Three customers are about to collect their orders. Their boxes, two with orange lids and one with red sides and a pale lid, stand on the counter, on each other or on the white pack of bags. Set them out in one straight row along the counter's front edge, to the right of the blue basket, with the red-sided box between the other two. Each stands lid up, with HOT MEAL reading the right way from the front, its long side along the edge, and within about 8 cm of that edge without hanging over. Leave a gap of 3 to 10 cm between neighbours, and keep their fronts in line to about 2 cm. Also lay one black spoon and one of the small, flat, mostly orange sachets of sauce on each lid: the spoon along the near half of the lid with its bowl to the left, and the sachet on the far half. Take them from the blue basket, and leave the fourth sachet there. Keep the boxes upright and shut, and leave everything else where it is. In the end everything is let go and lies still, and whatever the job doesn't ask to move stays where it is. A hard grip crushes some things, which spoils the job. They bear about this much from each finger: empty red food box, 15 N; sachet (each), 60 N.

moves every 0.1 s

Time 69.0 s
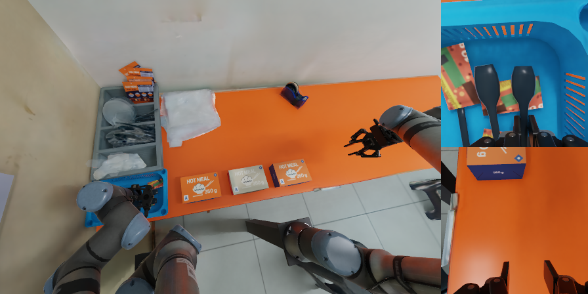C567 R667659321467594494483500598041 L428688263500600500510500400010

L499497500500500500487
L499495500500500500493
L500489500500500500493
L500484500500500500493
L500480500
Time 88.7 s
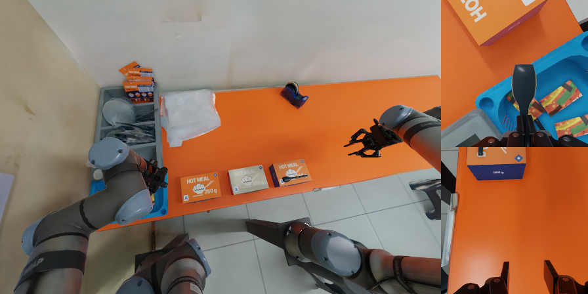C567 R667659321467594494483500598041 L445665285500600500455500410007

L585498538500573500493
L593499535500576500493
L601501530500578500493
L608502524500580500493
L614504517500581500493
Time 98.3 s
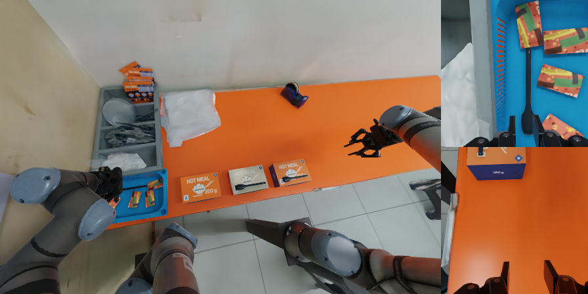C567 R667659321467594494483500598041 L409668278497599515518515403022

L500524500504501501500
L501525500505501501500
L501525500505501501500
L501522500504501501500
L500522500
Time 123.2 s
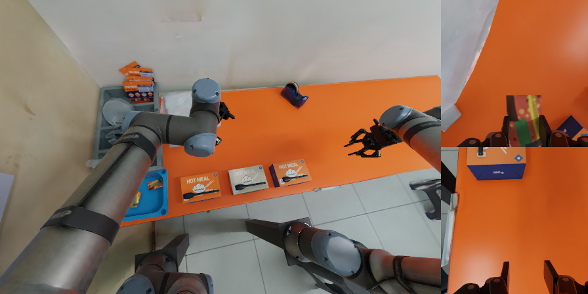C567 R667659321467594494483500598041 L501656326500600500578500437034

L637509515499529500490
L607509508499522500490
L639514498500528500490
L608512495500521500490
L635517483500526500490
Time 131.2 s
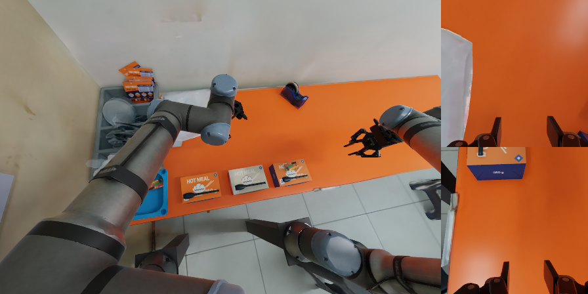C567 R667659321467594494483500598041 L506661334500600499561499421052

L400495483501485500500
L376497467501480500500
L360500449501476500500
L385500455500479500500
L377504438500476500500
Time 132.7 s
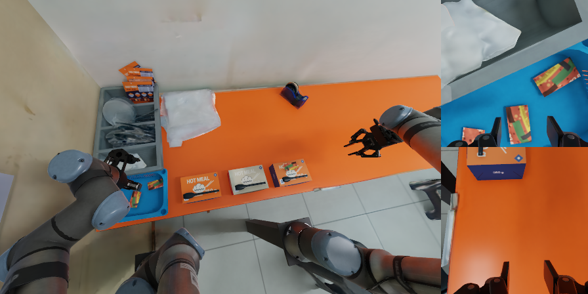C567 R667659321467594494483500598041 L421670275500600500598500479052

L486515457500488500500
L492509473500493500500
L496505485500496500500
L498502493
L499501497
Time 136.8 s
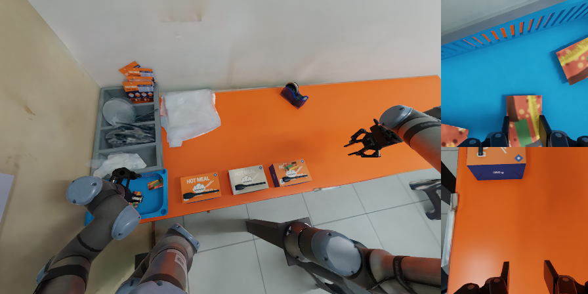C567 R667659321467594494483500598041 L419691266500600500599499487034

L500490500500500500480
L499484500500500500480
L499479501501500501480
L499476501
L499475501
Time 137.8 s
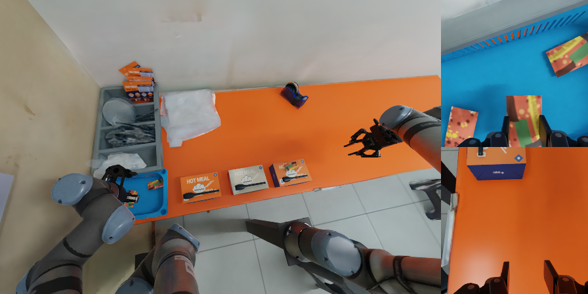C567 R667659321467594494483500598041 L419680266500600500599500487034

L499476501
L500475501
L500474501
L500473501
L500473501
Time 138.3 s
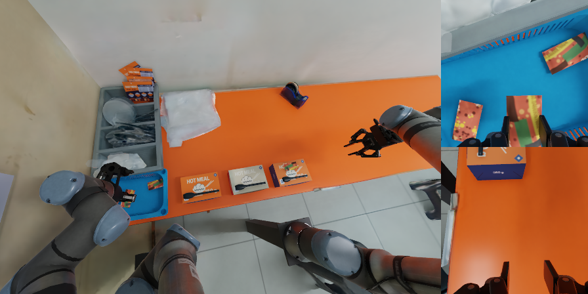C567 R667659321467594494483500598041 L419673266500600500599500487034

L500477501
L500483501
L500489501
L500494501
L500496501
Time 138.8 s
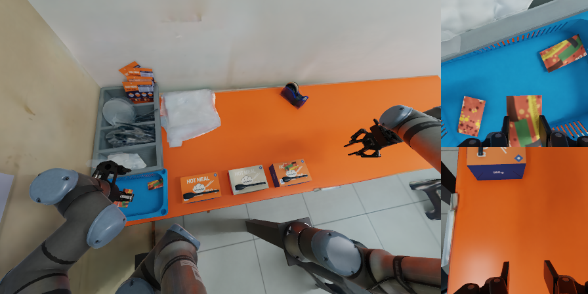C567 R667659321467594494483500598041 L419668266500600500599500487034

L500498501
hold
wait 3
L501500502
L505499508499503500490
L511497517499507500490
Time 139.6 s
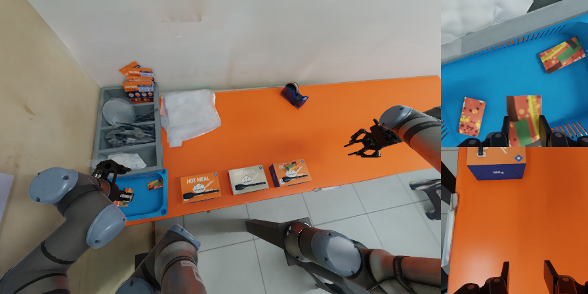C567 R667659321467594494483500598041 L419667267500600500599500487034

L520495528499512500490
L530493540500517500490
L543492550500522500490
L557492559500527500490
L573492566500531500490
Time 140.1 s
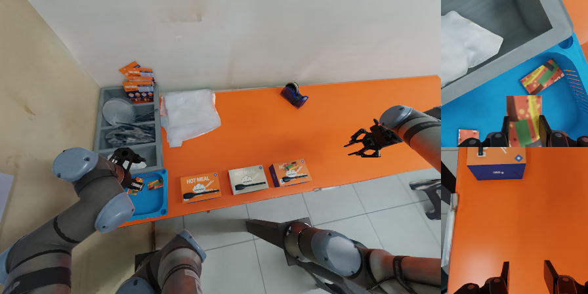C567 R667659321467594494483500598041 L429665279500600500595500469034

L589493569500534500490
L606495569500537500490
L587497552500529500490
L599499548500530500490
L613501542499531500490
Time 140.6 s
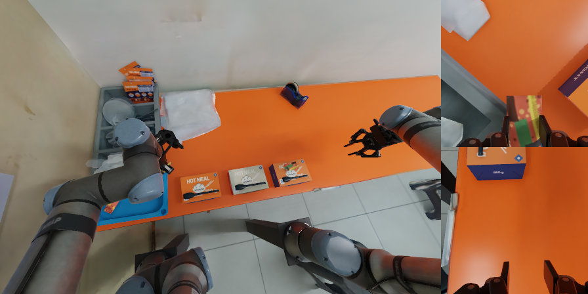C567 R667659321467594494483500598041 L456664298500600500579500439034

L632503537499534500490
L609503527499527500490
L620505518500529500490
L627508508500529500490
L602507503500523500490
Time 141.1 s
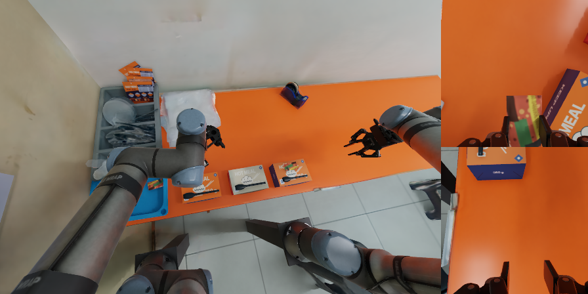C567 R667659321467594494483500598041 L492664306500600500557500418034

L612509495500525500490
L617511486500525500490
L623512478500527500490
L622513471500526500490
L611513467500524500490
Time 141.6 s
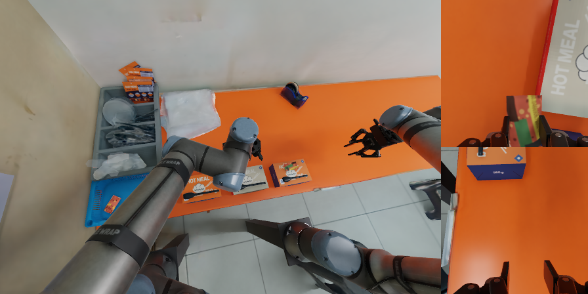C567 R667659321467594494483500598041 L527667303500600500533500406034

L592511468500520500490
L568509474500514500490
L543506482499509500490
L525504489499505500490
L512503495
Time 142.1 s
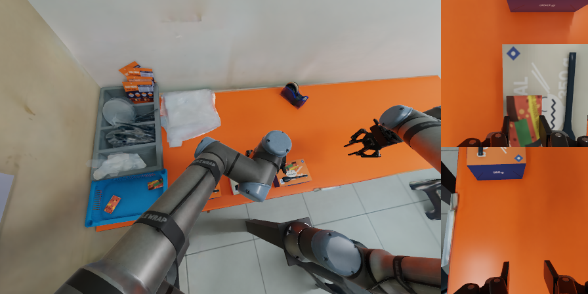C567 R667659321467594494483500598041 L546669296500600500519500402034

L505502497
L502502499
hold
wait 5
L499504500
L499508500
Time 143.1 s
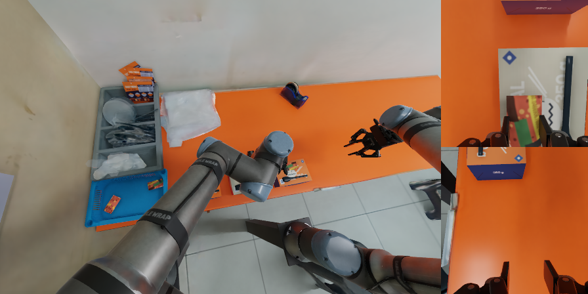C567 R667659321467594494483500598041 L547670295500600499519499402034

L500512500
L500514500
L500515500
L500514500
L500511500
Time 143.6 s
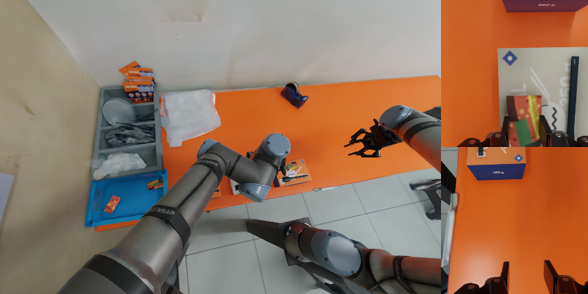C567 R667659321467594494483500598041 L547674296500600499519499402034

L500509500
L500508500
L500506499500500500518
L500504499500500500518
L500503499500500500518
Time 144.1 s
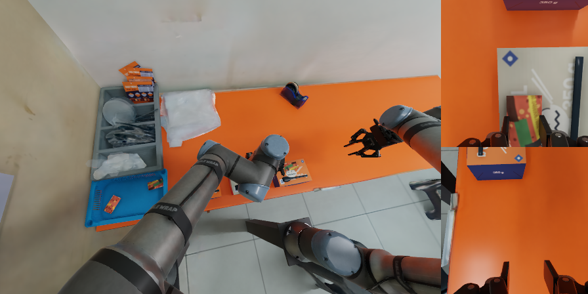C567 R667659321467594494483500598041 L547676296500600500519499402035

L500502499500500500518
L500502499500500500516
L500501499
L500498500
L500496500
L500490500
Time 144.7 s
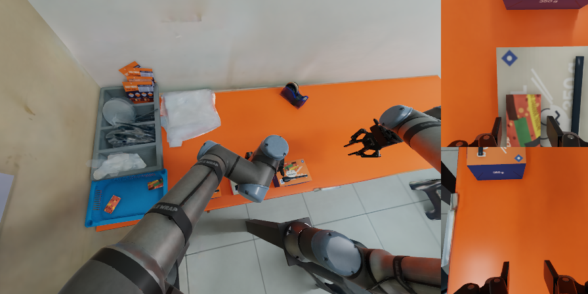C567 R667659321467594494483500598041 L547676295500600499519499402052

L500484500
L500480501
L500482501
L500487501
L501491501
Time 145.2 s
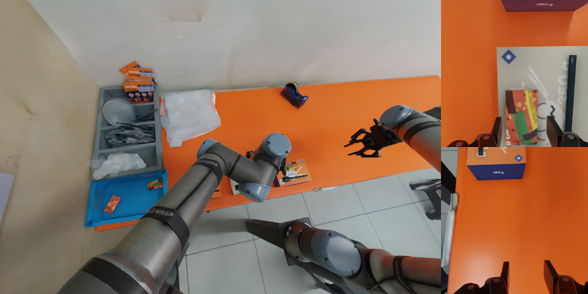C567 R667659321467594494483500598041 L547673295500600499519499402052

L501494501
L501495501
L501496501
L501497501
L500498501
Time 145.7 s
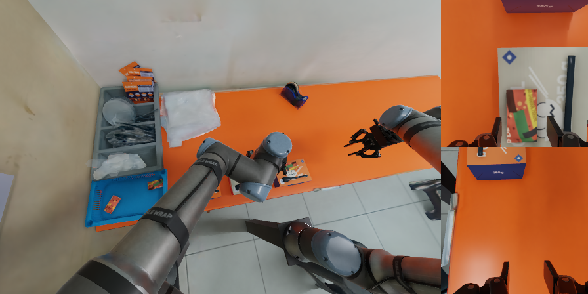C567 R667659321467594494483500598041 L547671295500600499519499402052

hold
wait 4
L496500502
L486499508500498501500
L469498517500496501500
L447496526500492501500
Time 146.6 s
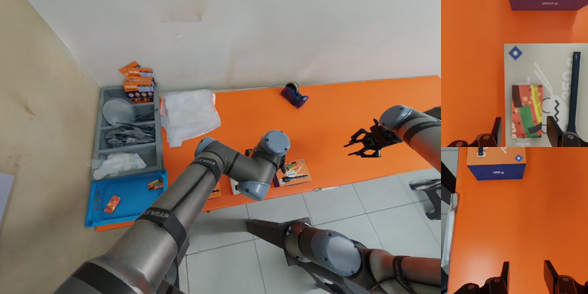C567 R667659321467594494483500598041 L544671297500600500520500402052

L424495534500488501500
L401493539500485502500
L380492540500482502500
L402493530500485502500
L388493526500483502500
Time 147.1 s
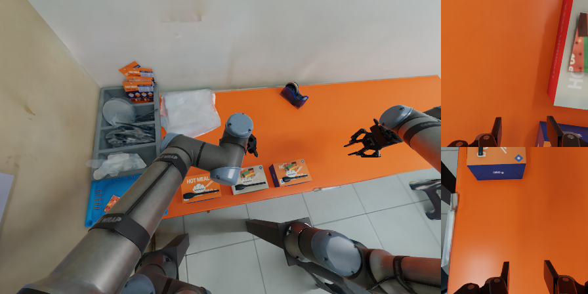C567 R667659321467594494483500598041 L517669309499600500534500406052

L375493519500481502500
L398494513500485501500
L381494506499482502500
L368494496499479502500
L393496493499483501500
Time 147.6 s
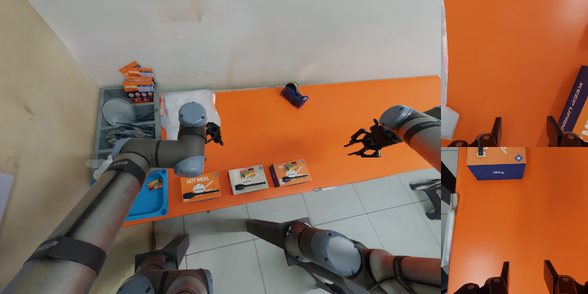C567 R667659321467594494483500598041 L482666313497600499551501414052

L379496483499480502500
L372496471499478502500
L398497473499482501500
L389498461498480501500
L387498450498479501500
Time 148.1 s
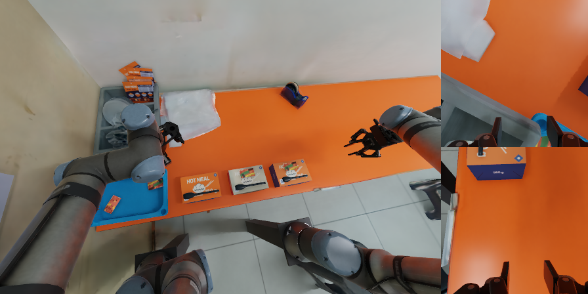C567 R667659321467594494483500598041 L447665306496600498568501426052

L382499437498476501500
L408500446498481501500
L412500439498480501500
L420501434498480501500
L423502428498480501500
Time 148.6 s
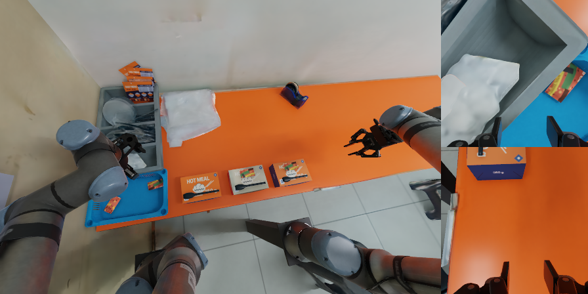C567 R667659321467594494483500598041 L418665289496600495582501443052

L429503424498480500500
L439503427498481500500
L451503434498483500500
L463503445498486500500
L475503459499490500500
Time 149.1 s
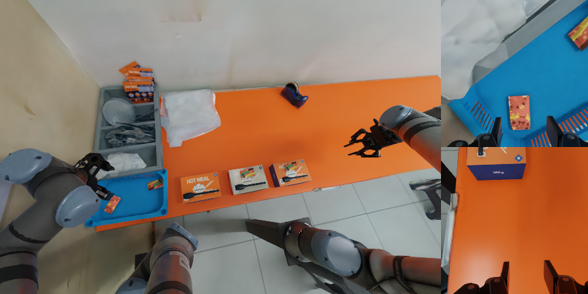C567 R667659321467594494483500598041 L400665269496600493591500459052

L485502473499494500500
L492502484499497500500
L496502492
L499501496
L500501498
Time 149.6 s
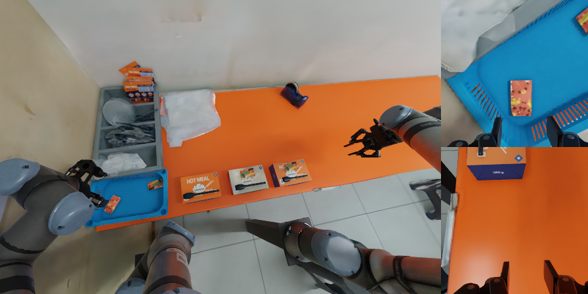C567 R667659321467594494483500598041 L397665264496600492593500462052

L500501498
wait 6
L500506501
L499521503
L498540504
L500557504
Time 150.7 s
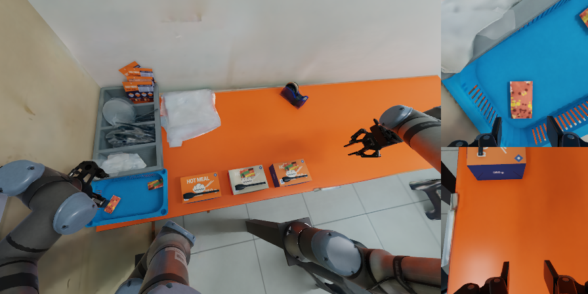C567 R667659321467594494483500598041 L397670264497600492593500462052

L502563503
L504556502
L504540501
L503525500
L502513500
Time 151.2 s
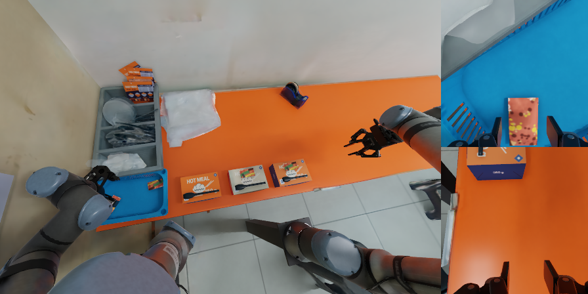C567 R667659321467594494483500598041 L397684264497600492593500462052

L501506500
L501503501
hold
hold
hold
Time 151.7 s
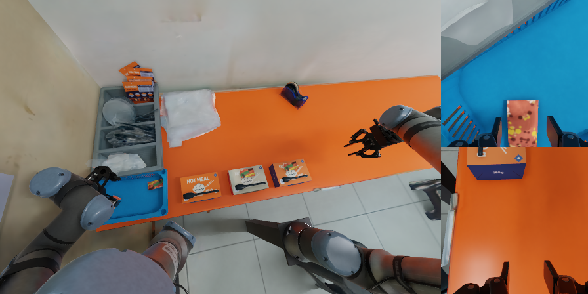C567 R667659321467594494483500598041 L397686264497600492593500462052

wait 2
L500505500
L500511501
L500513501
L500513501
L500512500
L500509500
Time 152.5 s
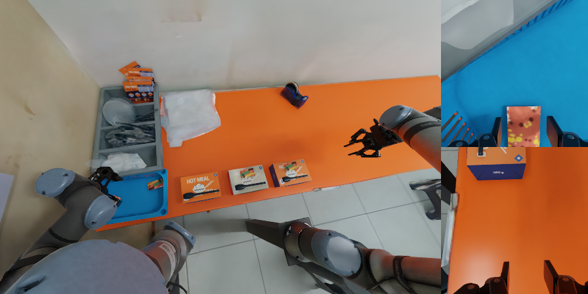C567 R667659321467594494483500598041 L397689265497600492593500462052

L500507500
L500505500
L500503500
L500502500
hold
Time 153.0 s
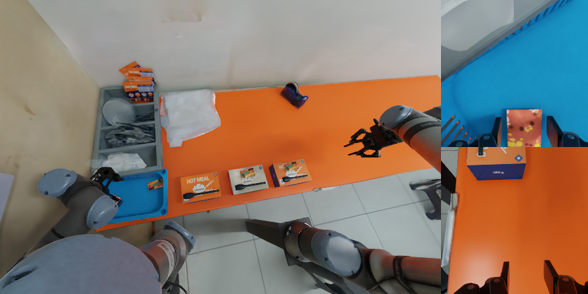C567 R667659321467594494483500598041 L397690265497600492593500462052

L500501499500500500478
L500500499500500500478
L500500499500500500478
hold
L499497500500500500488
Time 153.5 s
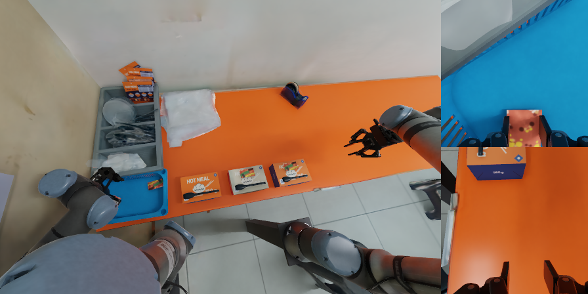C567 R667659321467594494483500598041 L398691264497600492593500462034

L499495500500500500495
L500489500500500500485
L499484501500500500485
L499479501500500500485
L499477501
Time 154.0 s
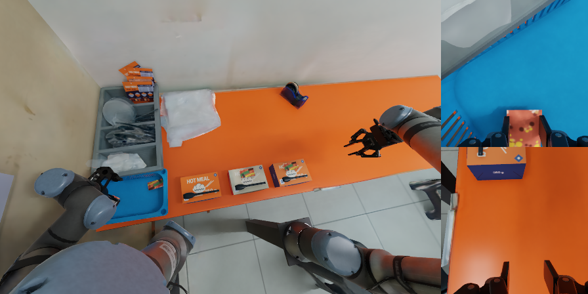C567 R667659321467594494483500598041 L398688264497600491593500462034

L499475501
L499477501
L499477501
L499476501
L499475501
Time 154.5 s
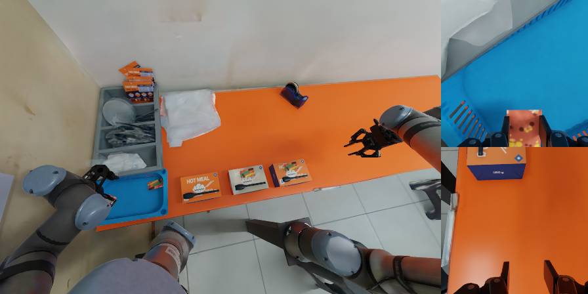C567 R667659321467594494483500598041 L398681264497600491593499462034

L499474501
L499474501
L499476501
L499476501
L499476501
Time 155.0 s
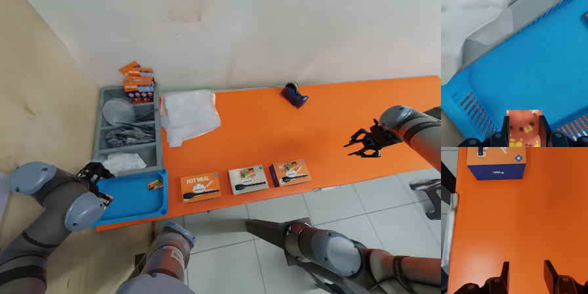C567 R667659321467594494483500598041 L398674264497600491593499462034

L499475500
L500474500
L500474500
L500477501
L499483501
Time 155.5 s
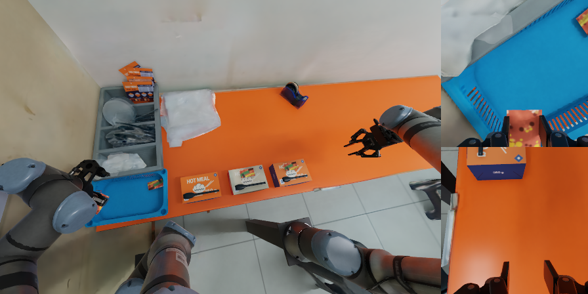C567 R667659321467594494483500598041 L398667264497600491593499462034

L499488501
L499493501
L499495501
L499497501
L500498501
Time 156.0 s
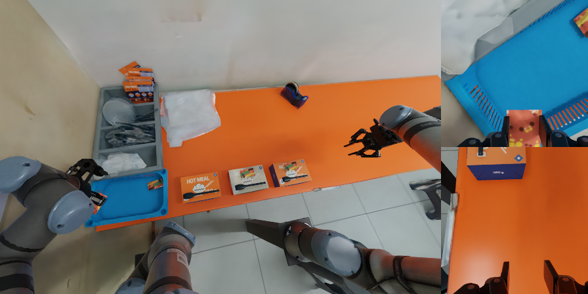C567 R667659321467594494483500598041 L398665264497600491593499462034

L500498501
hold
hold
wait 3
L502501502500501500490
L510501509500504500490
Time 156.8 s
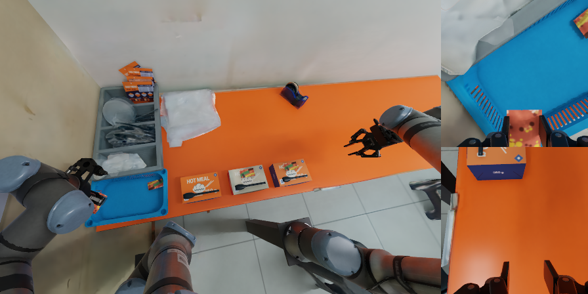C567 R667659321467594494483500598041 L398665265497600491593500462034

L521501520500509500490
L536501532500514500490
L553501543500520500490
L571501551500525500490
L589501556500530500490
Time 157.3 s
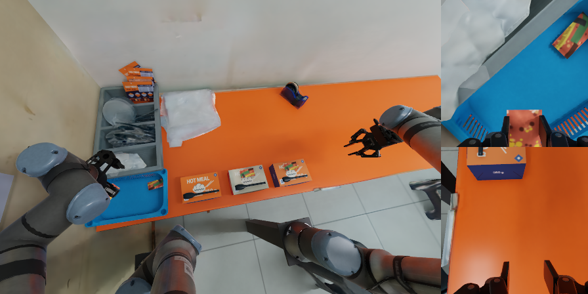C567 R667659321467594494483500598041 L410665275495600492585500448034

L605501555500533500490
L619501551500536500490
L595501537500528500490
L603501530500530500490
L609501521500531500490
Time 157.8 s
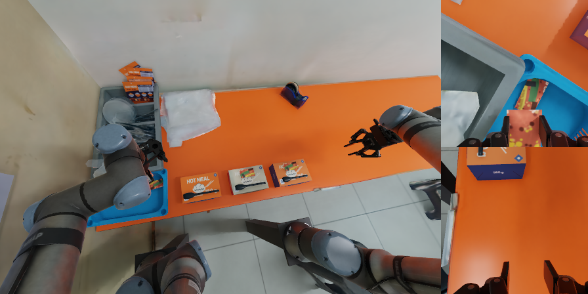C567 R667659321467594494483500598041 L440665289493600494564500423034

L621502514500533500490
L628502505500535500490
L627502496500534500490
L618502488500532500490
L604502483500528500490
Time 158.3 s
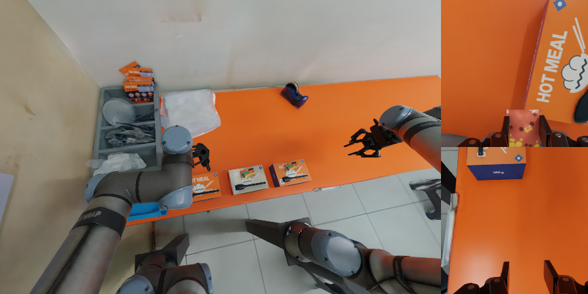C567 R667659321467594494483500598041 L477665291491600497534500406034

L585502481500523500490
L562502484500516500490
L540501489500510500490
L523501493500506500490
L511501497500503500490
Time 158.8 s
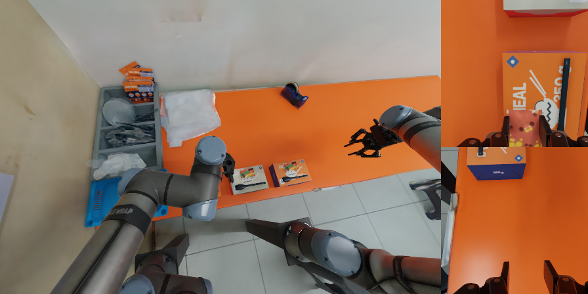C567 R667659321467594494483500598041 L495665286491600499518500402034

L505501498
L502501499
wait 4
L500507500
L499512500
L499518500
